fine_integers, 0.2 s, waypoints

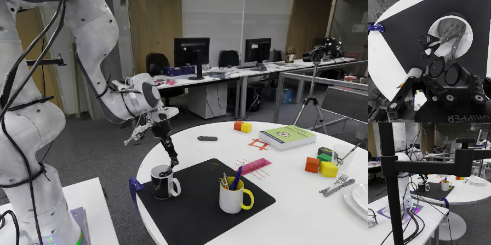R 425 74 138, 22 -33 -92, 27 92 -26, 65. Camera 123 -579 583, 43 82 -37, 88 -48 -2
42453,7397,13809,3497,28225,-4420,6456

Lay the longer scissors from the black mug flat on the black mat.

43134,6704,21271,3141,27887,-4548,2507
